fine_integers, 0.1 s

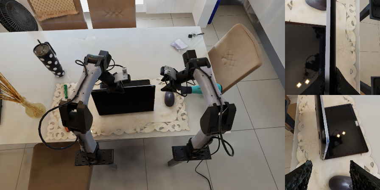R 319 -117 235, 5 72 -70, 99 -13 -6, 60. L 302 99 217, -15 -55 -82, -98 -5 22, 13. Camera -123 21 996, 45 -3 -89, -5 -100 1
31860,-11675,23545,-18782,-16068,-7297,6008,30210,9878,21688,19208,-17137,3526,1317

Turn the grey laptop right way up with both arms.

31505,-10940,23442,-18243,-15856,-7300,6022,29980,9603,21988,19121,-17026,3579,0
